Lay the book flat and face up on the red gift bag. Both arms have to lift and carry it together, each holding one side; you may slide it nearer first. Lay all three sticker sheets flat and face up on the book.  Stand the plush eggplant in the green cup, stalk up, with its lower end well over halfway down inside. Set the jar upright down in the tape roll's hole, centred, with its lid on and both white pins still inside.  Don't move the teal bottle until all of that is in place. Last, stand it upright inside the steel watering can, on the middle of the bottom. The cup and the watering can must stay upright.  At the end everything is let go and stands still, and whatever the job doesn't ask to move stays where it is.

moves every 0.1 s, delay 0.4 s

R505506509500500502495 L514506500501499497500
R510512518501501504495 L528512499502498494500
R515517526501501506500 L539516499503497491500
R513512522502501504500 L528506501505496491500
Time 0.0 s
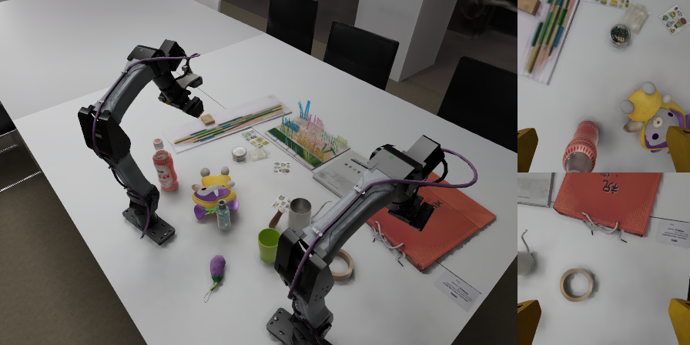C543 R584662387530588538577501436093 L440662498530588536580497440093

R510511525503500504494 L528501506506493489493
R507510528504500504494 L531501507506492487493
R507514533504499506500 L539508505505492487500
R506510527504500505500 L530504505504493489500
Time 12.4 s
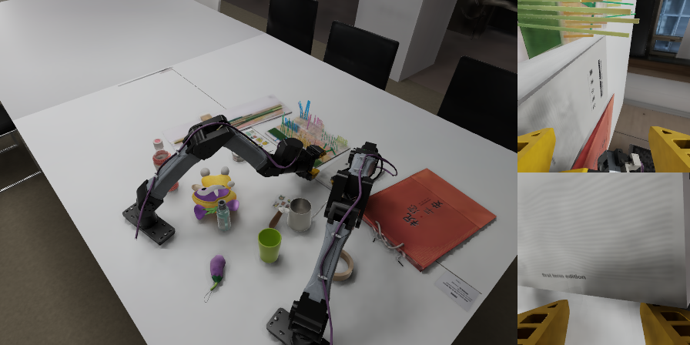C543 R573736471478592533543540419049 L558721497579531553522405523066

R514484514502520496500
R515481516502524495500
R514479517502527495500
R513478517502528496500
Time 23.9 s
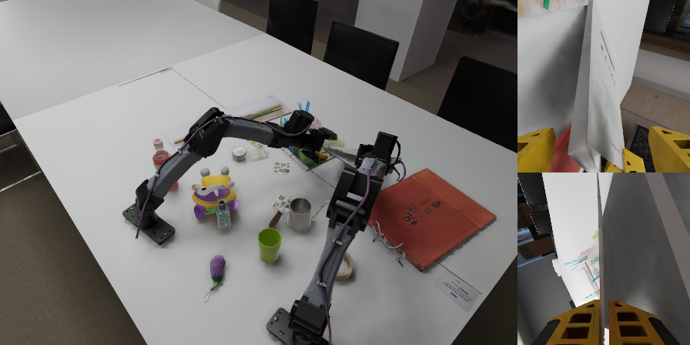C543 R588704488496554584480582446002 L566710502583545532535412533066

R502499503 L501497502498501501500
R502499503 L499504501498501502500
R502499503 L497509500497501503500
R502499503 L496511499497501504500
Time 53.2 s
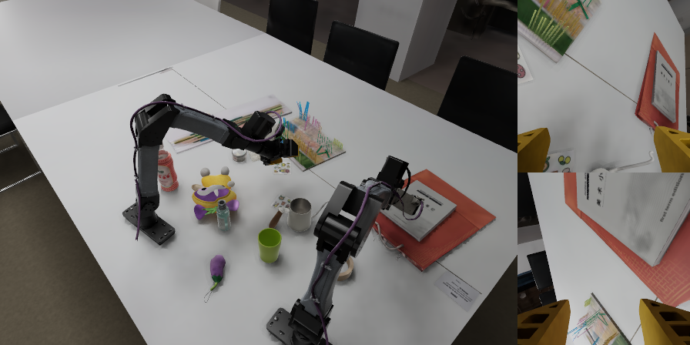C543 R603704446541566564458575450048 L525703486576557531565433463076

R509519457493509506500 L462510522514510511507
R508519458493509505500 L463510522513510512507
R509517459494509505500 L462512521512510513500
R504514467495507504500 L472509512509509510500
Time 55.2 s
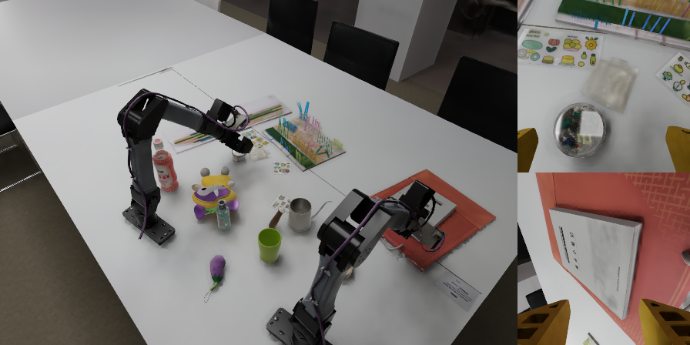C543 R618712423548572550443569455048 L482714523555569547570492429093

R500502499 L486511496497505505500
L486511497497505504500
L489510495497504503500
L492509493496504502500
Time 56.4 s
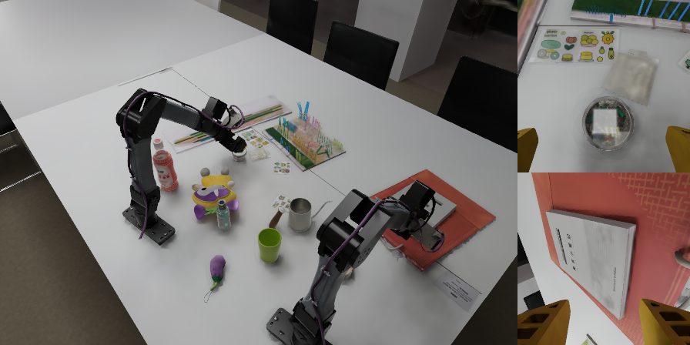C543 R617712422548573548442568455048 L476714526552571548567500426093

L497505496
L498503497
hold
hold
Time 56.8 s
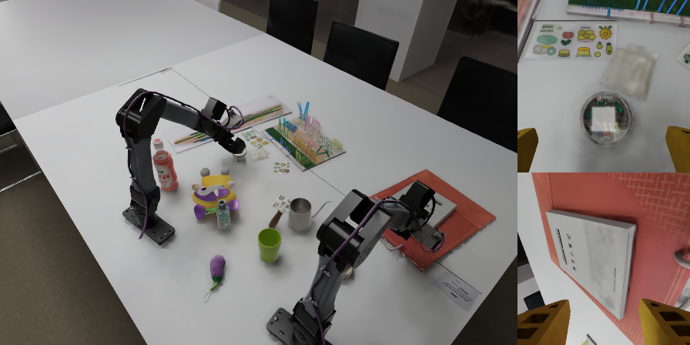C543 R617712422548573548442568455048 L476716525552572546566499425093

hold
hold
L506508505
L510515509
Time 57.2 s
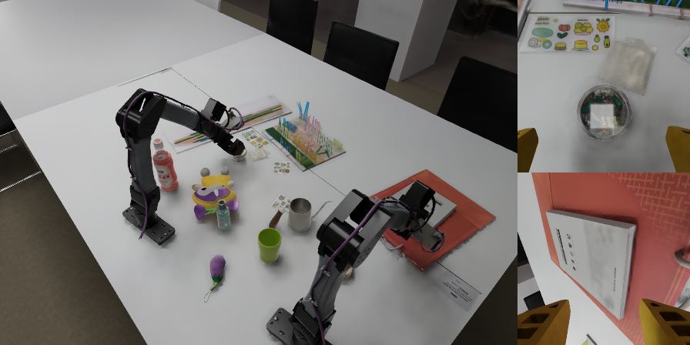C543 R617712422548573548442568455048 L475717524552573544566498425093

L514521512
L516518514
L518508517504500497500
L519499519506499496500
L518496518507499495500
L517495516507499495500
L515497514506500496500
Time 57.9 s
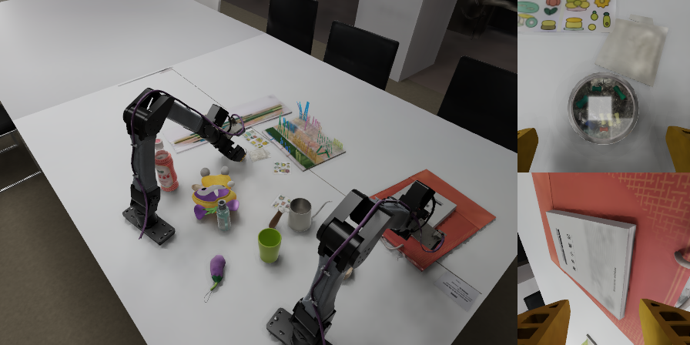C543 R617712422548573548442568455048 L475726524549577540566497425093

L513500512505500497500
L512503510505500497500
L512501510505499497500
L511498509505499497500
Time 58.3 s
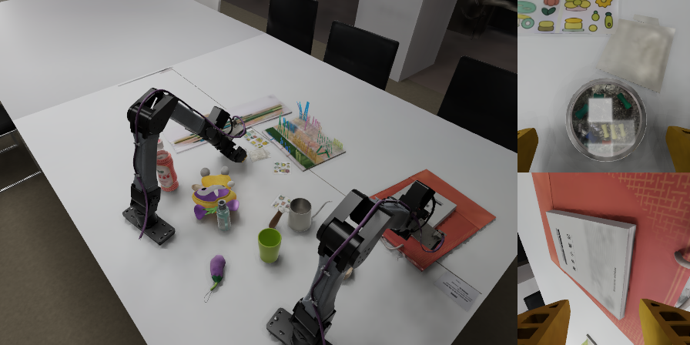C543 R617712422548573548442568455048 L476728526550576541566497425093

L510498507504499497500
L509499506503499498500
L509499506503500498500
L508500505503500499500
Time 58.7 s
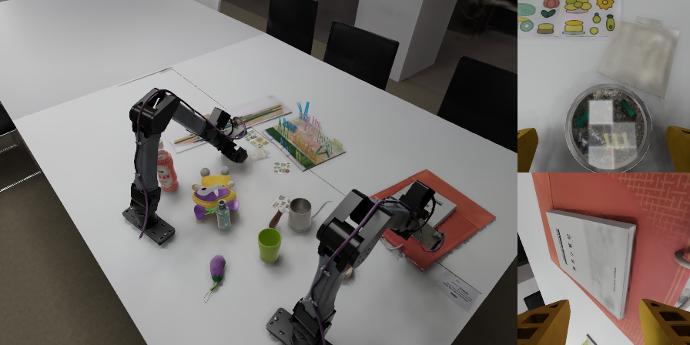C543 R617712422548573548442568455048 L477729527551575542566497425093

L507499505
L505497505
L503496506
L502496505
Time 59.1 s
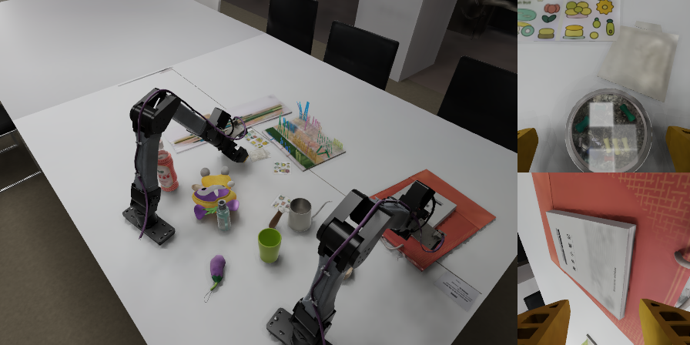C543 R617712422548573548442568455048 L478730528552574543566498425093

L501497504
L501497503
L501497502
L501498501
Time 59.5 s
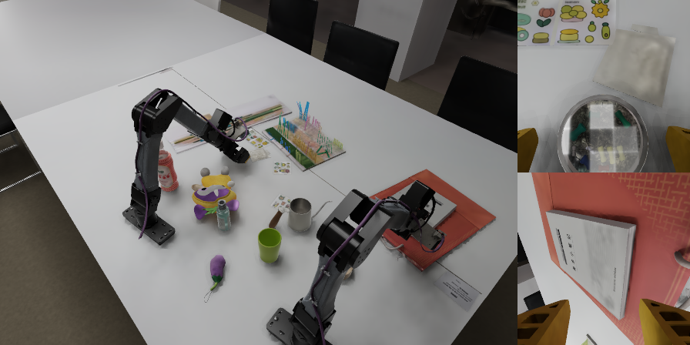C543 R617712422548573548442568455048 L479730528552573543565498424093

hold
hold
L500501499499499500460
L500501498499500500460
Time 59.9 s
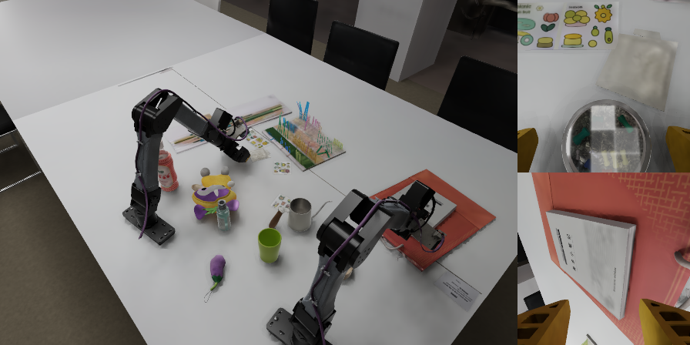C543 R617712422548573548442568455048 L480729529552573544565499424093

L499501498499500500478
L499501499499500500493
L499501499499500500493
L499502499499500500493
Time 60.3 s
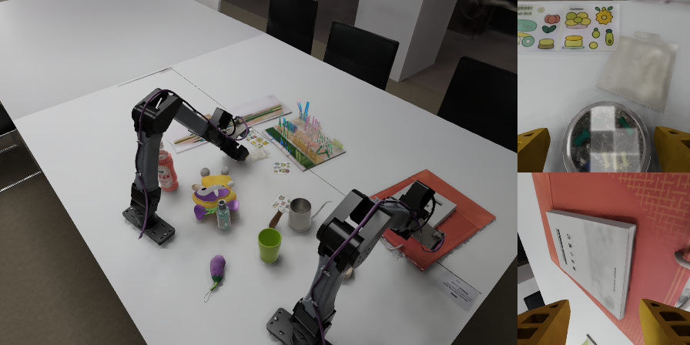C543 R617712422548573548442568455048 L480729529552573545566499425067

L499501499
L499501499
L499501499
L499501499
L499501499
L499501499
hold
L500501498
L500501498
L499487498
L499473499
L509459483501505499490
L520446468504511497490
L527443461506514495490
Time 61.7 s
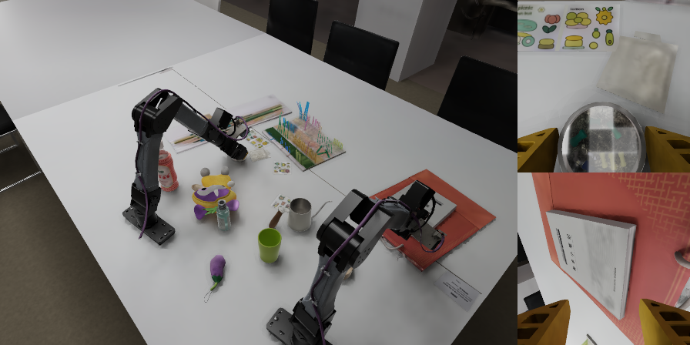C543 R617712422548573548442568455048 L480729529552573545566499425060

L529451459506516495490
L523463460504515496490
L513476472503511498490
L514480470503512499490
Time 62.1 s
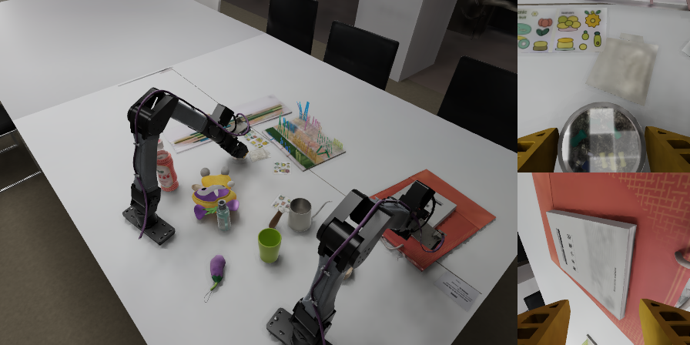C543 R617712422548573548442568455048 L482722524553574541563498422060

L516481466503514499490
L521480459503517500490
L516479468503514499490
L516478469503514498490
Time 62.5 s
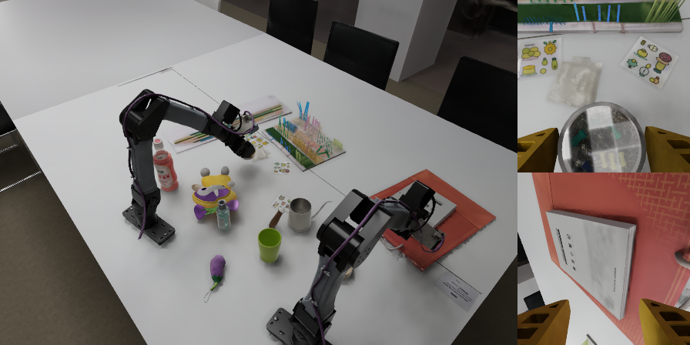C543 R617712422548573548442568455048 L490714514560572535553497415060

L519476468503515498490
L524473463504517498490
L522472469504515496490
L520471470504514496490
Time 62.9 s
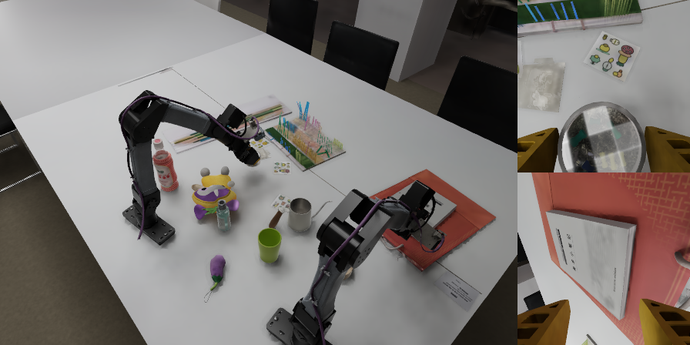C543 R617712422548573548442568455048 L496713503562574526542496409060

L519471469504514496490
L523469464504516496490
L520470470504514495490
L519471470504514495490
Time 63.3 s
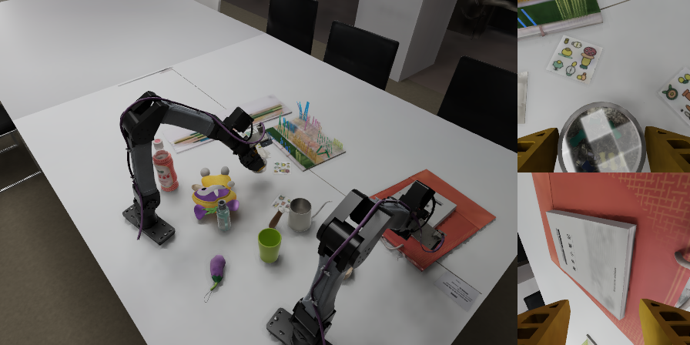C543 R617712422548573548442568455048 L503712493564575517530496405060

L519472469504515496490
L523470464504516496490
L519473470503514496490
L518477469502514496490
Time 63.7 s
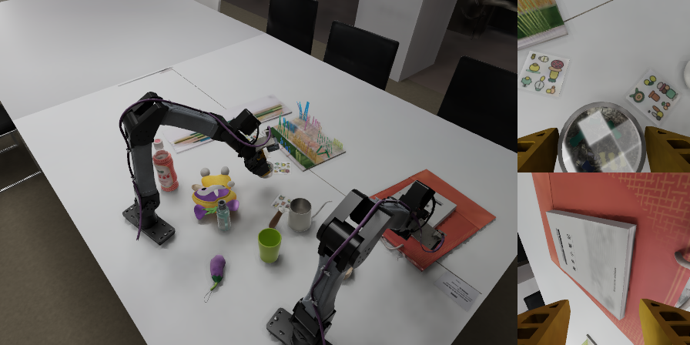C543 R617712422548573548442568455048 L509709483565575509519495402060

L517482468502514498490
L521481462502516498490
L519485468502514498490
L517488468502514498490
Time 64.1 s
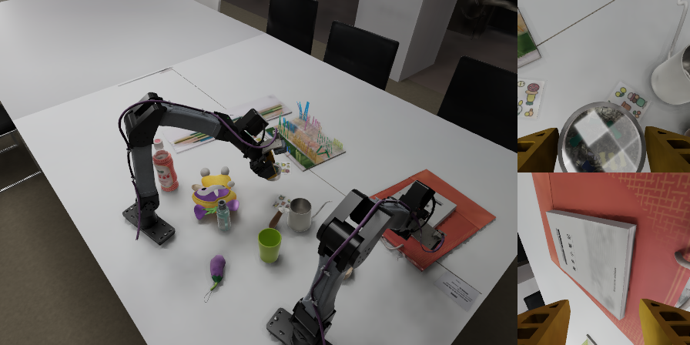C543 R617712422548573548442568455048 L516704474567574502507496400060

L517490468502514499490
L522487463502515499490
L518487468501513498490
L517487467501513498490
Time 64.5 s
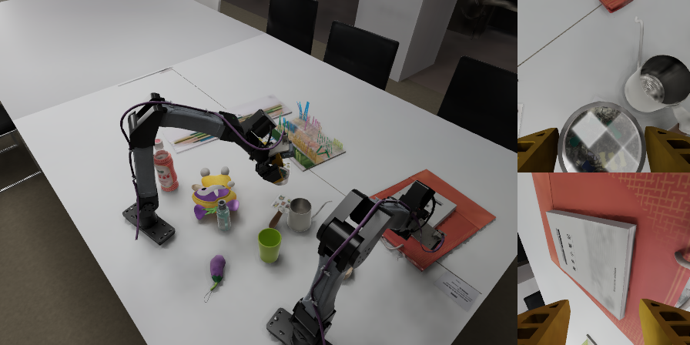C543 R617712422548573548442568455048 L522699464568573494495497400060

L517489467501513499490
L522488462501515498490
L517490467501513498490
L515492467501513499490
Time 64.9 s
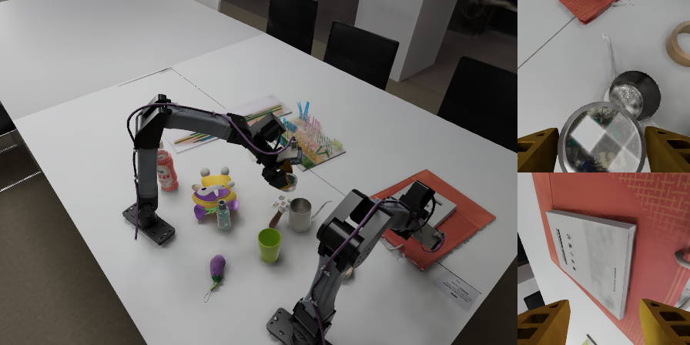C543 R617712422548573548442568455048 L528697454567573487484497401060

L516492466501513499490
L522491461501514498490
L515493467501512498490
L515495466501512498490
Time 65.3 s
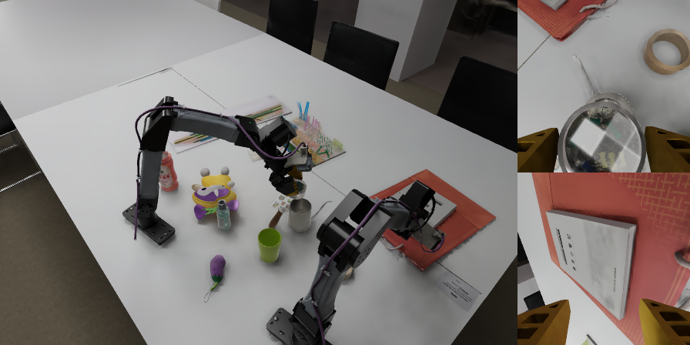C543 R617712422548573548442568455048 L535696444565573480474496404060

L516496466501512499490
L522495461501514498490
L515496467501512498490
L513501467501512499490
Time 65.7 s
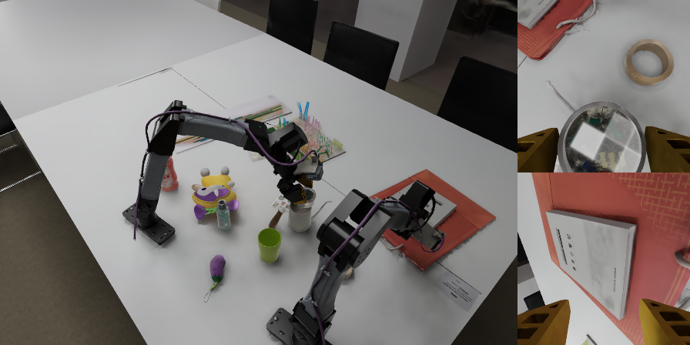C543 R617712422548573548442568455048 L541694435563573474466497406060

L514504467501512499490
L520504463501512498490
L519513459501513498490
L516519460500513499490
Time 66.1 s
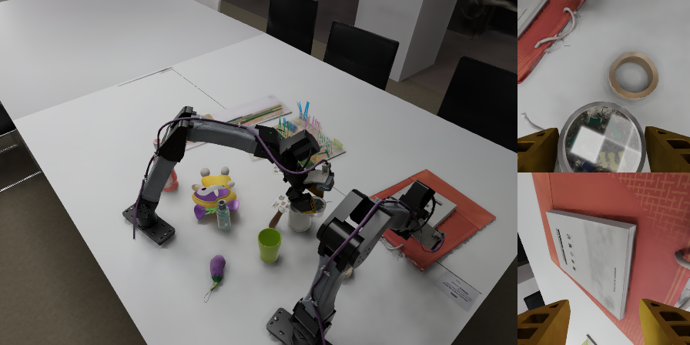C543 R617712422548573548442568455048 L548695424560573468456497410060

L515521465500512499490
L512514476500509498490
L508513484500508497490
L506510488500507496490
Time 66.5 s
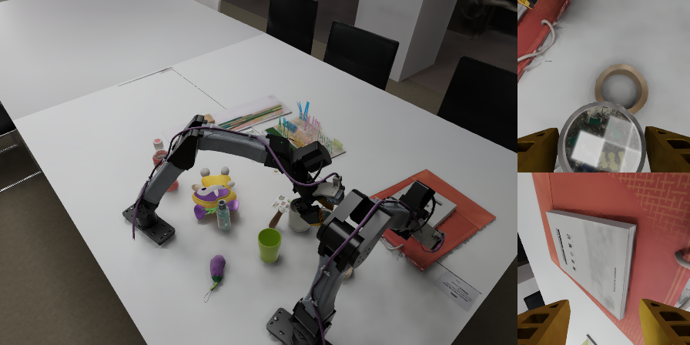C543 R617712422548573548442568455048 L554699414557573463449497414060

L507510489500507495490
L508512489500506495490
L507514488500506495490
L505513488500506495490
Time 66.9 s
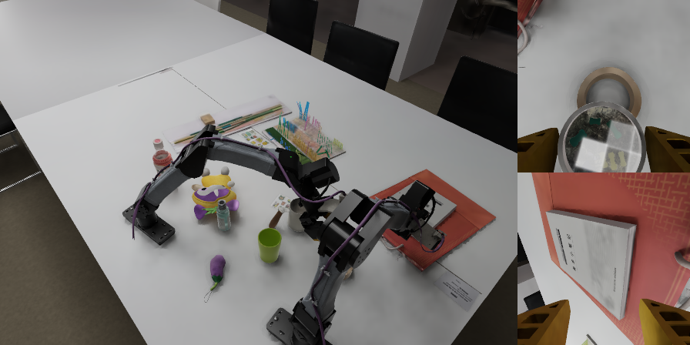C543 R617712422548573548442568455048 L557706408553575460444495417060

L504513489500506496490
L504512490500506496490
L504513490500506496490
L504513491500506496490
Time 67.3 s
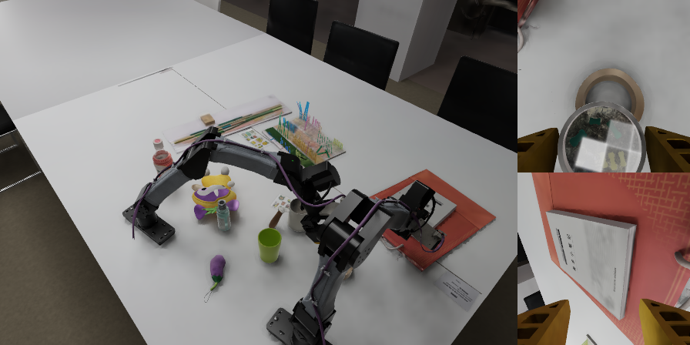C543 R617712422548573548442568455048 L558709407553575459443496418060

L503510491500506496490
L503508491500505497490
L502506492500505497490
L502504492500505497490
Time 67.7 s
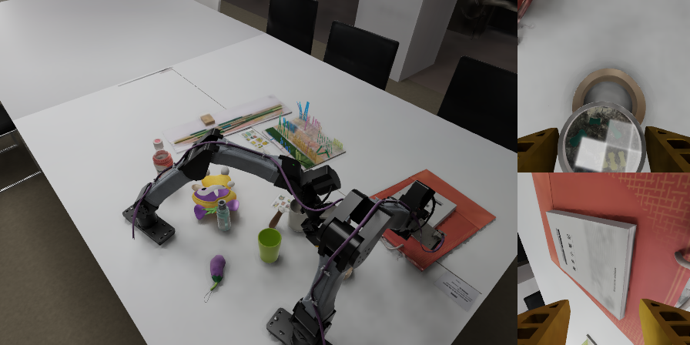C543 R617712422548573548442568455048 L559712406553574459442496419060

L502503492500505496490
L502503492500505496490
L501503493500504497490
L501502495500503498490
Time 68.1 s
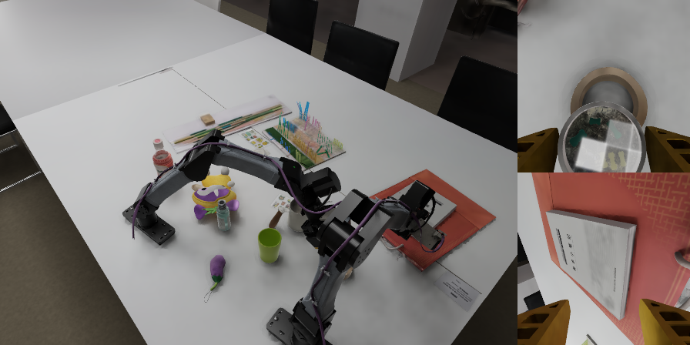C543 R617712422548573548442568455048 L559714405552574459441496419060

L501501498
hold
hold
L499502501
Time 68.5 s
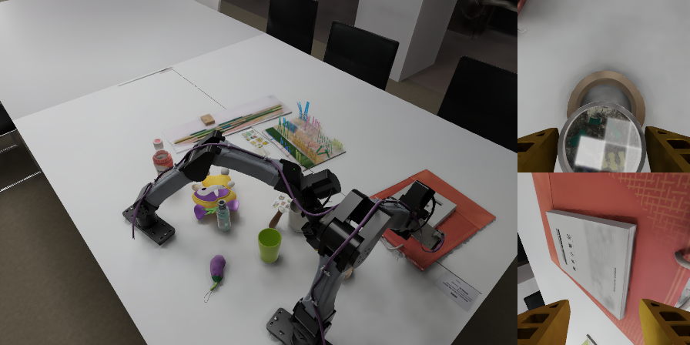C543 R617712422548573548442568455048 L560714404553573457439498421060

hold
hold
hold
hold
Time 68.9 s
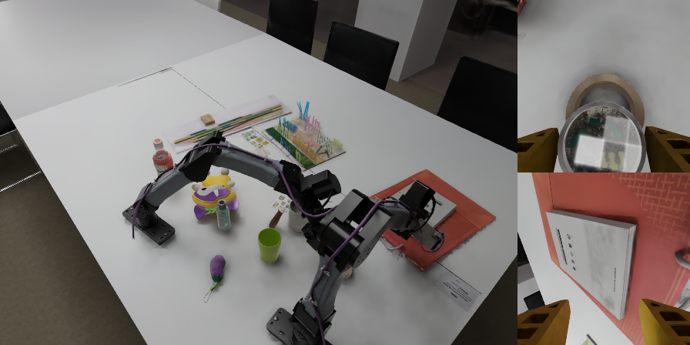C543 R617712422548573548442568455048 L560714403553572456437498422060

L511501491
L521502483
L522501482
L510501487
L499500497500497504490
